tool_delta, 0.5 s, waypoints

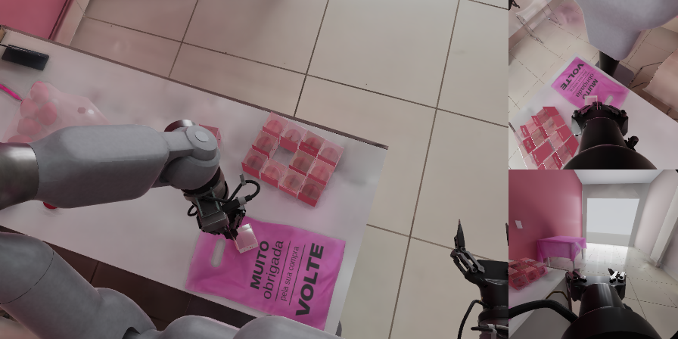R 442 964 183, 8 27 96, 100 -2 -8, 88. L -41 1024 167, 20 94 -28, -93 9 -36, 1. Camera 1110, 0 96 29, 100 0 0

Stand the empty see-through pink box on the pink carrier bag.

L499502505499501499501
